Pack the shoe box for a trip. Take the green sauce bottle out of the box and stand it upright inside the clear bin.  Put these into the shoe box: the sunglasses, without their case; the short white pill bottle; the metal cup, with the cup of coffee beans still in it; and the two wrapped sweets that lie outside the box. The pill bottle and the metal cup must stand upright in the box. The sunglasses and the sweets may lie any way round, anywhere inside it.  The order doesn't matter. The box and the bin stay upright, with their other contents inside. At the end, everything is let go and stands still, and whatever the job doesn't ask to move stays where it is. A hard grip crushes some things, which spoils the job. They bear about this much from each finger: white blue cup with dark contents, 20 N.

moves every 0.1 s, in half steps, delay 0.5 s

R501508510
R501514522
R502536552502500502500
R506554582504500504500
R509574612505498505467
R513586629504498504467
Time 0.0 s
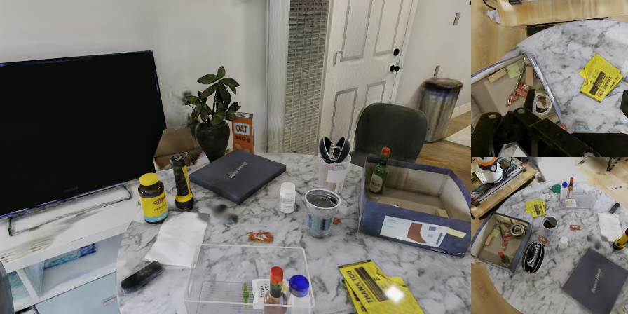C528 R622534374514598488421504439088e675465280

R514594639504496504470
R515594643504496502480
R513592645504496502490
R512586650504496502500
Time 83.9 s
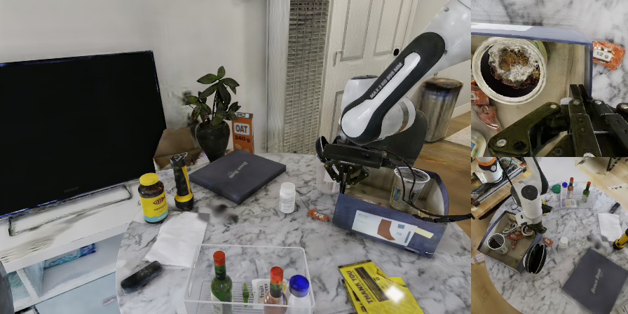C528 R580626430499600501413499549005e621482352

R523494493500490500495
R523494493500488500495
R524492495500488500495
R524492495500488500495
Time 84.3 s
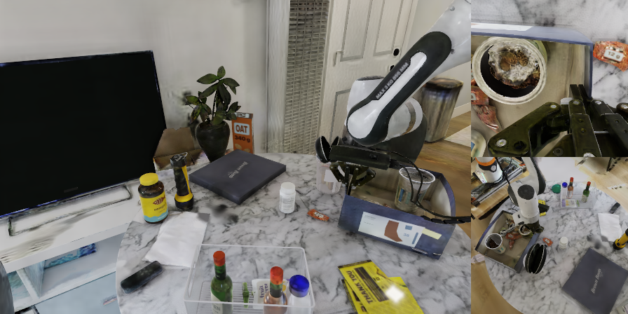C528 R584626428500600501412499548005e623481352

R524492497500490500495
R524492497500490502495
R524492497500490502495
R524492495500488502495
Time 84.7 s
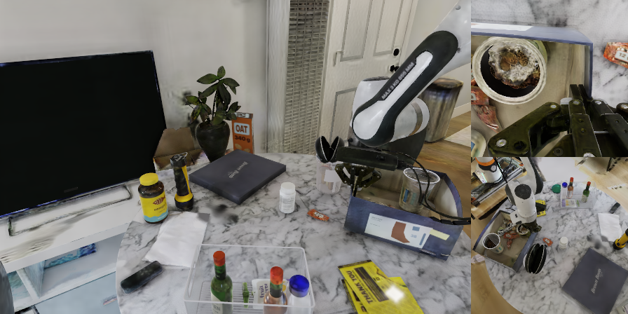C528 R587627427500600500411500546005e624480351

R524494495500488502495
R519494494500490502495
R518496496500490502495
R512496499500492502495
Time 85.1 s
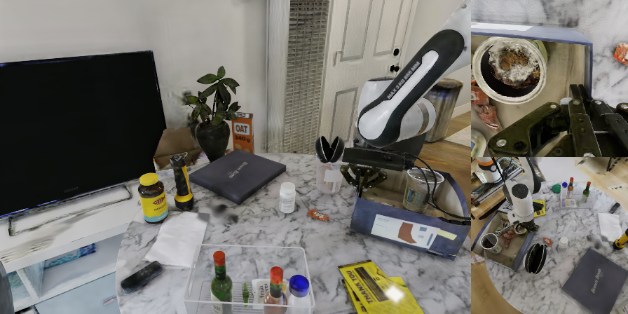C528 R591627425501600500410501544005e625479351

R506500501500492502495
R502504502500492502495
R500508504500494502495
R498512504500494502495
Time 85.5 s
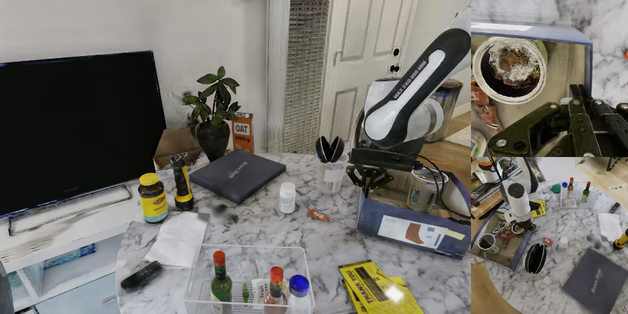C528 R595627424501600500409501542005e627478350

R499514506500494502495
R499518506
R497516506
R497516506
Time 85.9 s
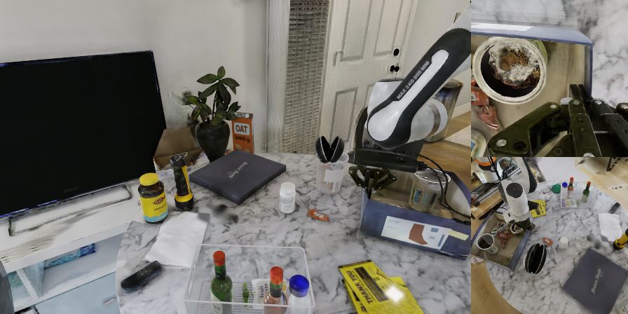C528 R596627423501600500409501541005e628477350

R497516508
R497516508
R497514508
R497514508
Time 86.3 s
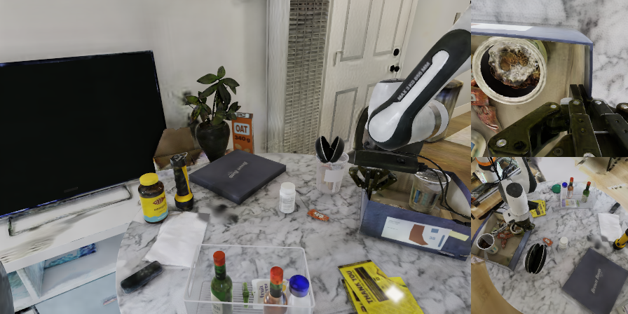C528 R596627423501600500409500540005e628477350

R497514510
R497510510
R497506510
R495502511
R495500507
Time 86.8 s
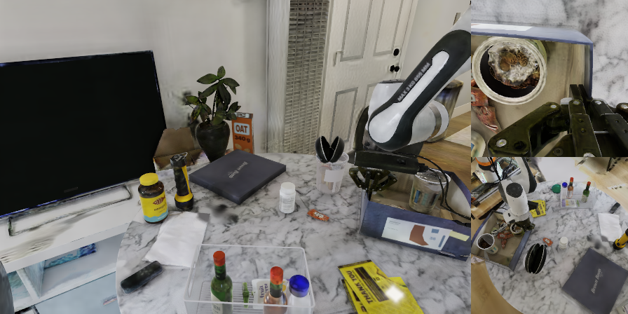C528 R596628422500600500408500540005e628477350

R495500505
R496500502
hold
hold
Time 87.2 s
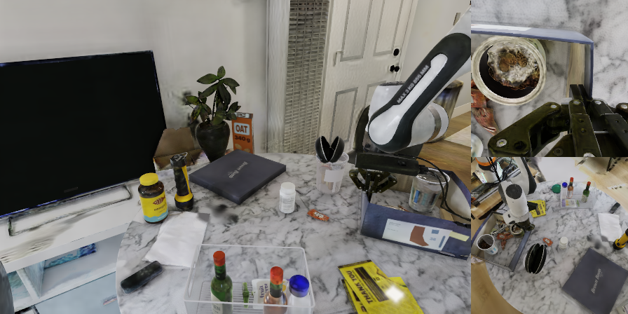C528 R597629423500600500408500538005e628478351

hold
hold
R498502496498500498540
R498502496498500498540
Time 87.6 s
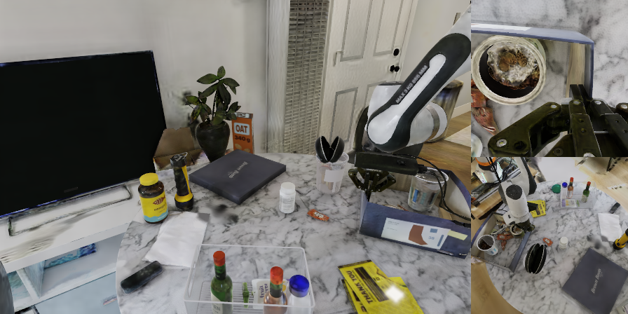C528 R596629424500600500408500538005e628479352

R498504496498500498539
R501504492498502498529
R503504490498502498520
R503502490498502498511
R503502490
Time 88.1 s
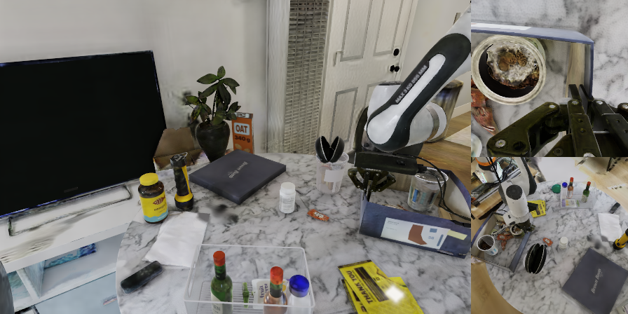C528 R596629424500600501407500538012e628479352

R503500492
R503500494
R504500496
R504500498
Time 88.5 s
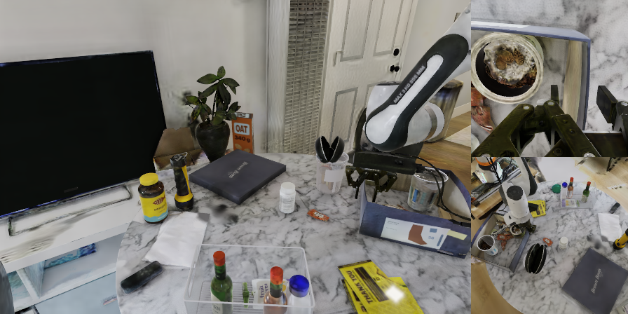C528 R596629425500600500407500538046e627479352

hold
hold
hold
hold
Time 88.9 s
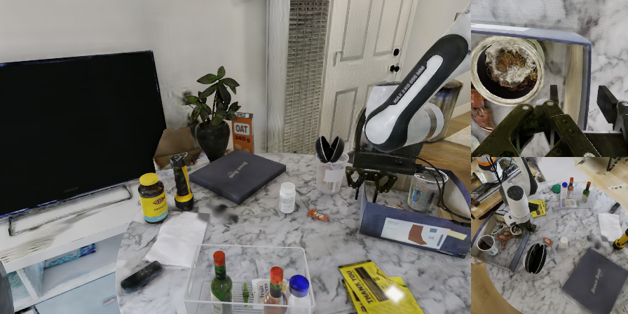C528 R596630424500600499407501537047e627479352

hold
hold
hold
hold
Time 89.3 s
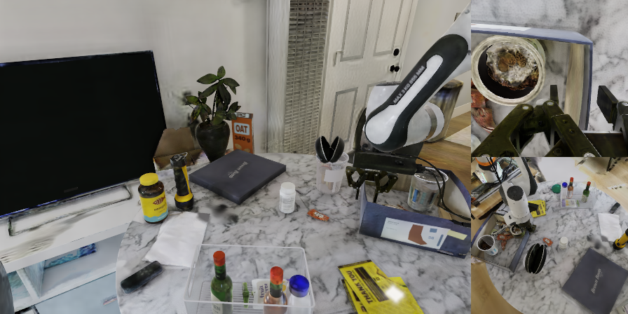C528 R596630424501600499408501538047e627479352

R500486500
R500474500
R500450500
R500426498
R500410496500494500500
R501402494502488500500
R499416494502478500500
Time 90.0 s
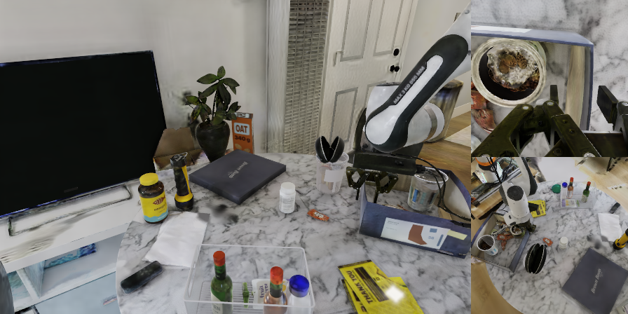C528 R596630424501600499408501539047e627479352

R497434494502470500500
R476464499500452498506
R452488504500438498506
R421512511500424498500
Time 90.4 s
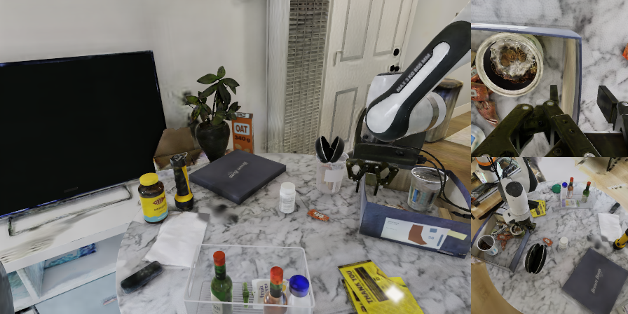C528 R595622425500600499408500539047e629476348

R400528524500416498500
R391542533500410498500
R390552539500410498500
R408564541500416498500
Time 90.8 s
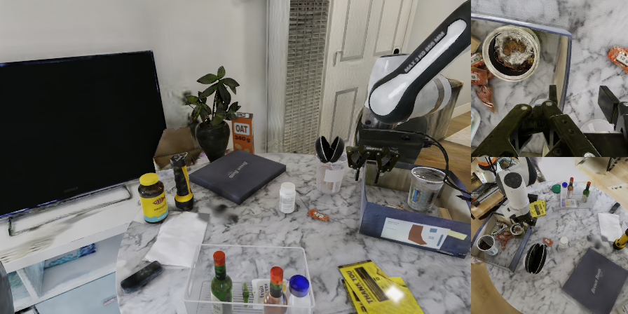C528 R592613424499600500403499526051e631472343

R426574539500424498500
R456588535500434498500
R476600533502440498500
R488588532502454500500
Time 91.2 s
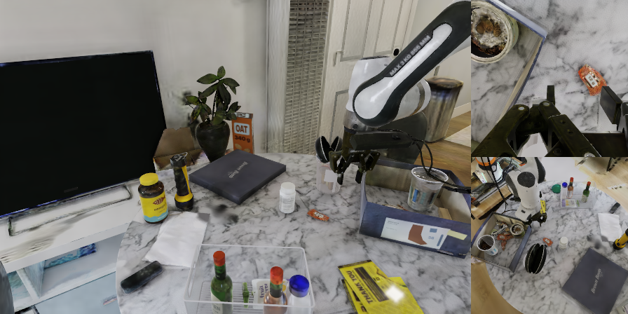C528 R578614424499600500401499487053e628475346

R490572531502464502500
R489542529502476504500
R487520528505484505500
R487506526505488505500
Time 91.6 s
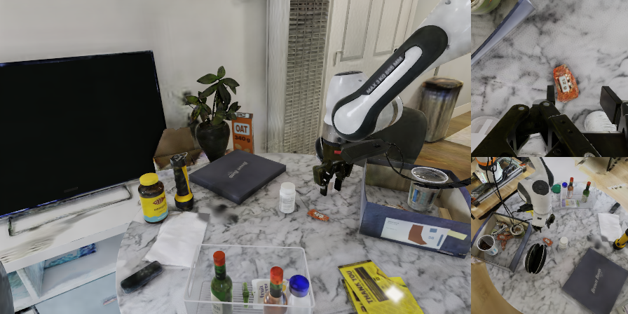C528 R568624425501600499412500453053e622483353

R489502523504490504500
R490502521504492504500
R490502519504492504500
R492504517504494504500
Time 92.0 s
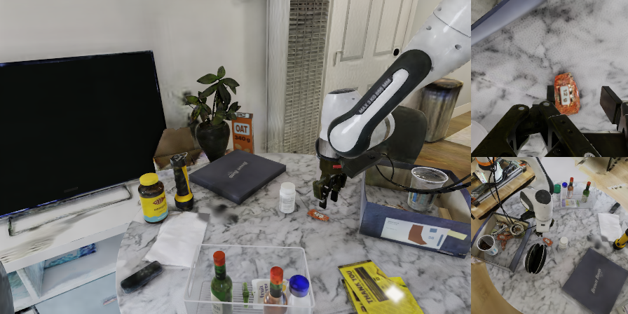C528 R568635426502600498419500441053e619490359

R495506513
R499506506
R498504502
hold
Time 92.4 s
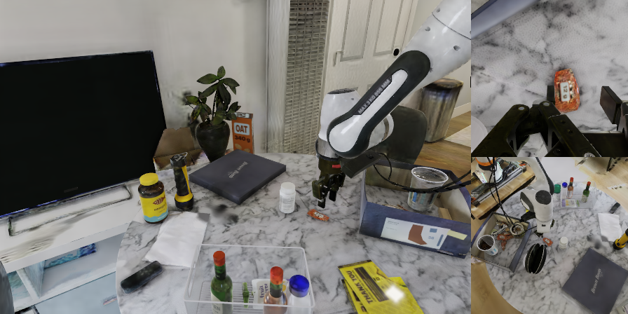C528 R567634427501600499421500439053e619490359

hold
hold
hold
hold
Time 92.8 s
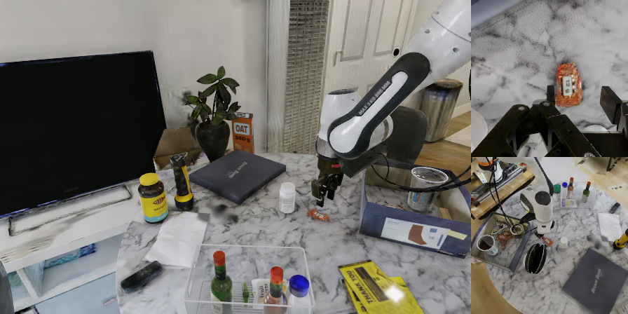C528 R567635429500600500422500437053e620491360

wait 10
R502510498
R504524498500498500500
R504550496500496500500
R505576495500494500500
R504582498
R502580502
R499560508
R495540513
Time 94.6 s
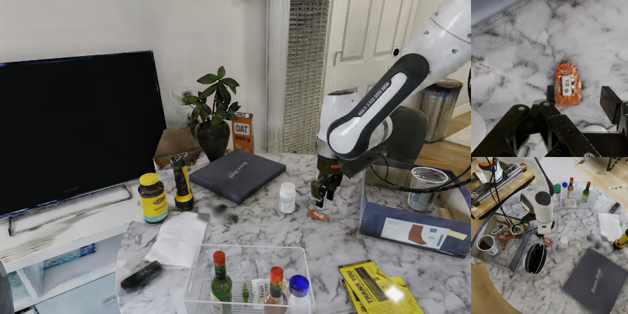C528 R566636429500600500422500437053e620492361

R493528513
R493522513
R493522511
R495522511
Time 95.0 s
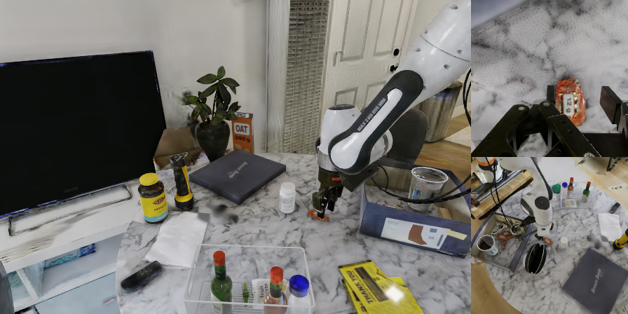C528 R568646427500600499423500436053e618497364

R495524509
R495526509
R495522509
R497518510
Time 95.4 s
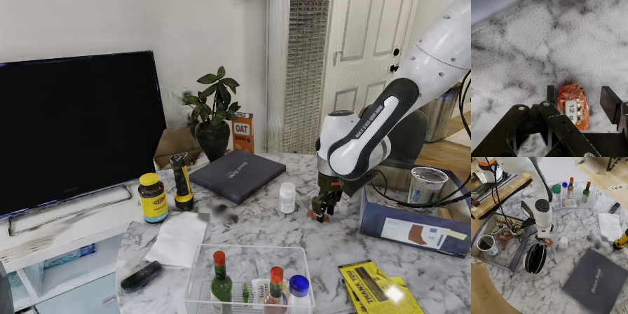C528 R568649427500600499423500436053e617499365

R497514510
R497512510
R497510508500496500464
R497510508500496500464
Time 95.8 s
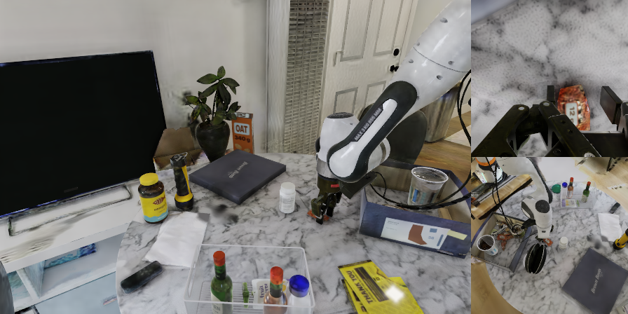C528 R568651427500600499423499436053e617501366

R497510506500498500468
R498508500500498500478
R498508496500498500486
R498508496498498500487
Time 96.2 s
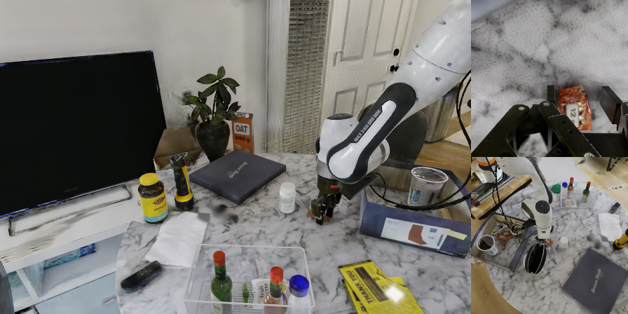C528 R568651428500600499423500436051e617501366

R498508496498498500488
R498508496498498500488
R498510496
R498510496
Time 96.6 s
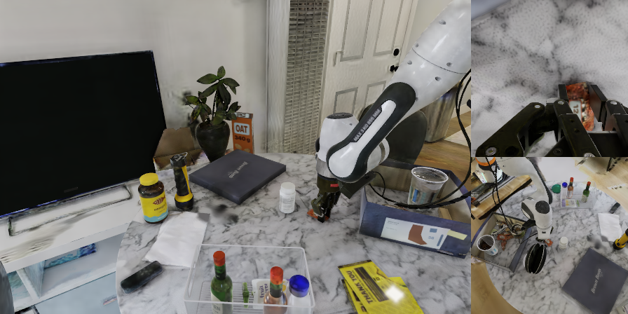C528 R568651429500600500424500436029e617501366

R498508496
R498508496
R498508496
R498508496
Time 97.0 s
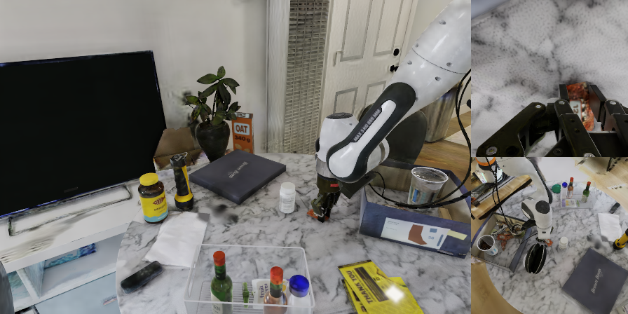C528 R568651429500600500424500435028e617501366

R500508496
R500508496
R500508496
R500508496
R500508496
R500508496
R500496496
R500482496
R500444496
R500404496
R507358495498506500490
R519324490498512498490
R544310483496528498490
R563310472494542499490
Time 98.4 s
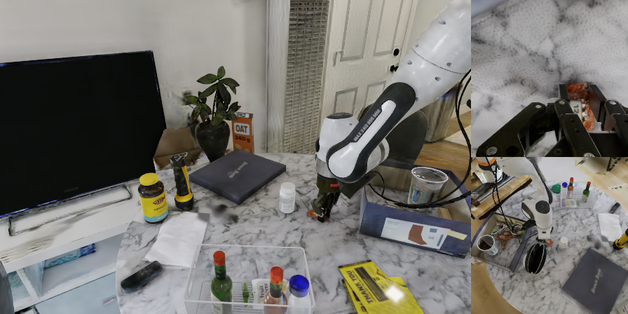C528 R567651429500600500424500435028e617501366

R589338467494562501490
R607366465494576501490
R623408463496586500490
R626436461494594501490
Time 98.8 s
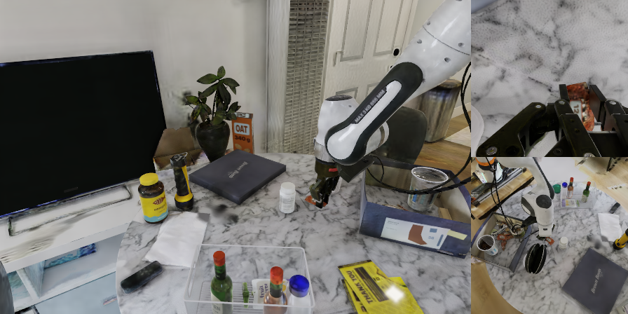C528 R566636433500600502424501436028e620493362

R626466461494598501490
R623482463494600503490
R619494466496600502490
R613502471498600504490
